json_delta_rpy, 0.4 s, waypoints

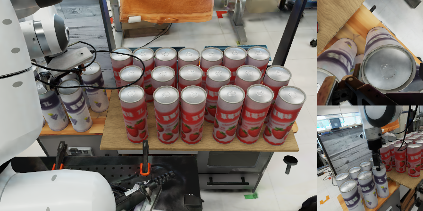R 561 171 215, -1 0 -100, -72 70 0, 88. Camera -131 -209 908, 66 6 -75, 5 -100 -4

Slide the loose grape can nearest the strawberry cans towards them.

{"arm": {"position": {"x": 2.9, "y": 0.7, "z": -20.5}, "rotation": {"roll": 0.2, "pitch": -0.3, "yaw": -0.2}}}
